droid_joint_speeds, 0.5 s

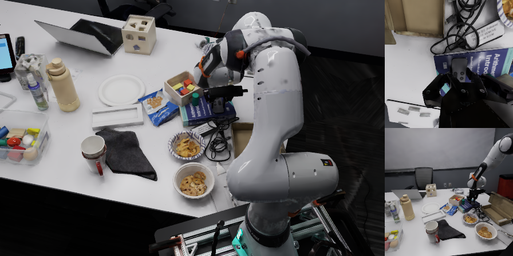R joints -13 49 5 -101 -6 151 5, 640 -100 58, 2 0 -100, 19 98 0, 46. Camera -365 333 1159, 62 -20 -76, -29 -96 1

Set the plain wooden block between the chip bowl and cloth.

[0.00, -0.02, 0.00, -0.01, 0.00, -0.01, 0.00, 0.29]
